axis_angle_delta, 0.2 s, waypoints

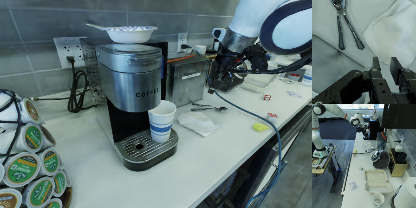R 654 150 155, 31 -5 -95, -49 85 -21, 22. Camera 334 633 387, 72 -50 -49, -56 -83 1

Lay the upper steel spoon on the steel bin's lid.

position: 3.5 -6.4 -4.6; rotation: 0.09 -0.24 -0.97 6.1; gripper: 2.2
